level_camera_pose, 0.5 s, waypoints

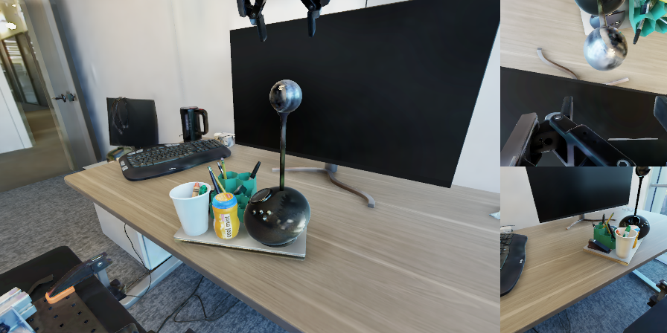R 65 -49 473, 19 89 41, -91 0 42, 83. Camera 383, -1 37 93, 100 3 0
R516488368519589541409500542083

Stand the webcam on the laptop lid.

R516482368519590540410500543082
